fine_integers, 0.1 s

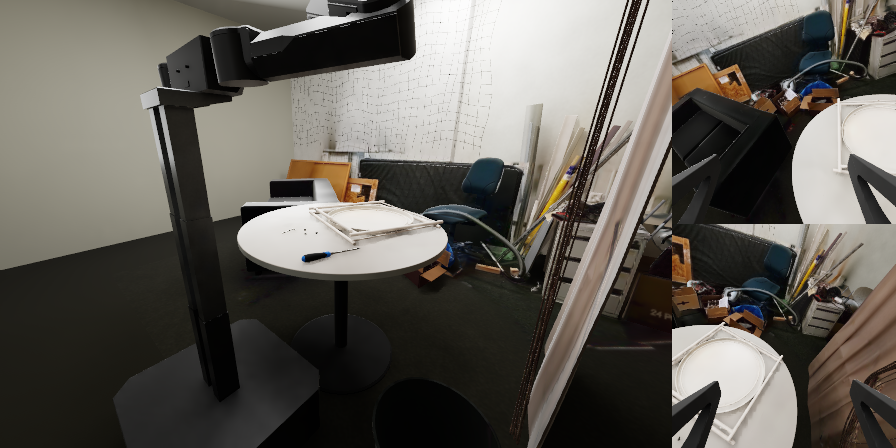R 351 -309 680, 93 -2 -36, 7 -96 26, 99. L 353 299 677, 94 -1 -35, -12 -95 -28, 99. Camera -384 -854 409, 71 63 -31, 67 -75 0
35107,-30923,68043,24382,3117,16659,9910,35349,29866,67663,-24263,3863,-16824,9889

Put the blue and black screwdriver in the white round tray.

35244,-30806,66345,24604,2915,16678,6152,35605,29607,65995,-24494,3834,-16883,5930
